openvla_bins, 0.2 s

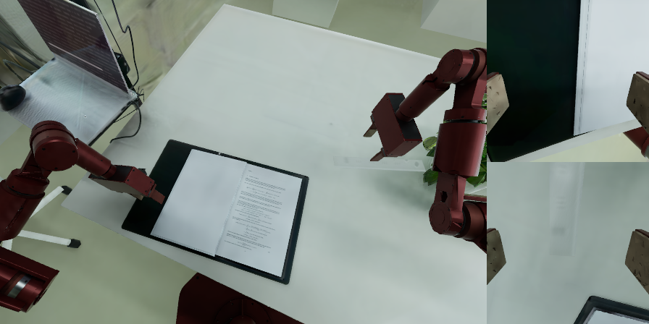R 376 -47 673, -2 45 89, 1 89 -45, 74. L -269 100 665, 36 53 76, 89 5 -46, 74. Base. Head 0 62. Camera 690, 0 -47 -88

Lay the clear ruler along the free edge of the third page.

140 132 147 125 135 135 255 106 124 133 140 93 156 255 128 128 128 128 128
